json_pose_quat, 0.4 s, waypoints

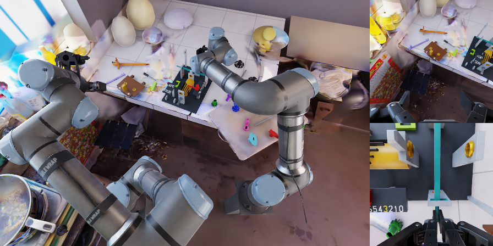R 704 -158 108, 1 0 -100, 89 -46 1, 7. L 376 378 441, 50 3 -86, 2 -100 -2, 88. Camera -122 18 1068, 47 0 -89, -4 -100 -2
{"right": {"position": [0.704, -0.158, 0.108], "rotation": [0.002, 0.854, 0.521, 0.002], "gripper": 0.007}, "left": {"position": [0.376, 0.378, 0.441], "rotation": [0.013, -0.965, -0.010, -0.261], "gripper": 0.088}}

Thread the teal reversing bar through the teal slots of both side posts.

{"right": {"position": [0.703, -0.157, 0.108], "rotation": [0.005, 0.854, 0.521, 0.003], "gripper": 0.022}}
